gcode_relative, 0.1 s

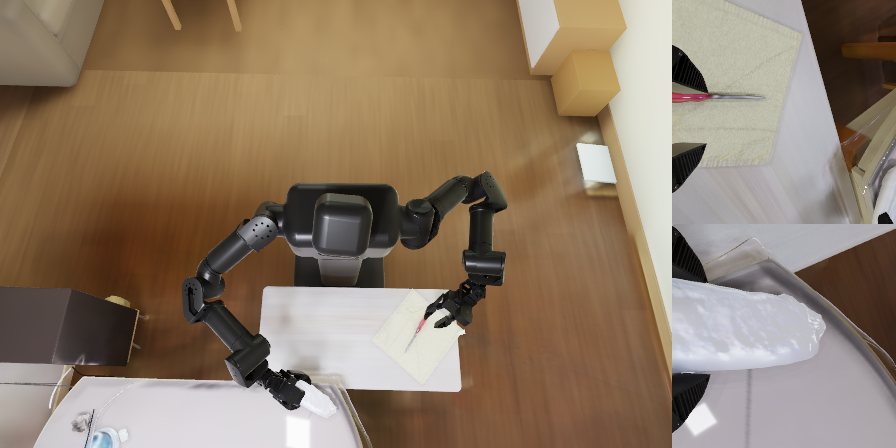R 507 -127 111, 27 51 -82, 89 -46 0, 72. L 256 331 139, 41 -53 -74, -56 -79 26, 42. Camera 401 -15 1595, -33 0 -94, -1 100 0

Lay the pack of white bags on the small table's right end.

T1 G91 G1 X0.5 Y0.2 Z2.0 A0.1 B-0.2 C0.0 S31.4
T2 G91 G1 X0.0 Y0.0 Z0.0 A0.0 B0.0 C0.0 S42.4
